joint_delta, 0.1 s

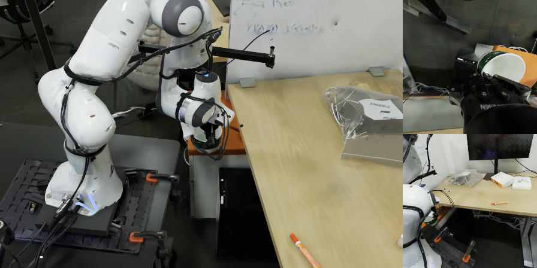R joints 45 42 -1 -139 -18 187 42, 352 -297 -101, 9 -3 -100, 94 33 8, 6. Camera -683 -379 1001, 70 8 -71, 11 -99 0

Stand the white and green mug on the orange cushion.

R528581496579488504480494
